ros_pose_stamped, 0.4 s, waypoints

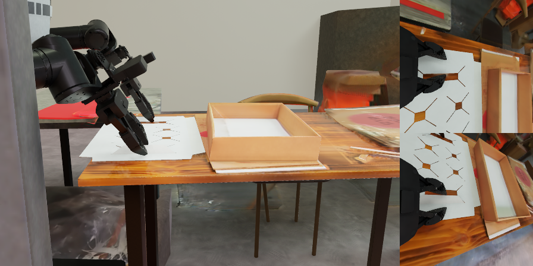R 296 80 20, 47 32 -82, 11 -95 -30, 40. L 246 479 11, 50 12 -86, 13 -99 -6, 48. Camera 480 -831 292, -4 97 -25, 100 5 0
right_pose: {position: {x: 0.2958, y: 0.0804, z: 0.0196}, orientation: {x: -0.955, y: -0.015, z: -0.249, w: 0.163}}
right_gripper: {position: 0.0403}
left_pose: {position: {x: 0.2464, y: 0.4792, z: 0.0111}, orientation: {x: -0.963, y: -0.053, z: -0.261, w: 0.046}}
left_gripper: {position: 0.0482}

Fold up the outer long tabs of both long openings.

right_pose: {position: {x: 0.2953, y: 0.0714, z: 0.0136}, orientation: {x: -0.957, y: -0.017, z: -0.249, w: 0.151}}
right_gripper: {position: 0.0379}
left_pose: {position: {x: 0.2425, y: 0.4892, z: 0.0102}, orientation: {x: -0.963, y: -0.052, z: -0.255, w: 0.065}}
left_gripper: {position: 0.0489}
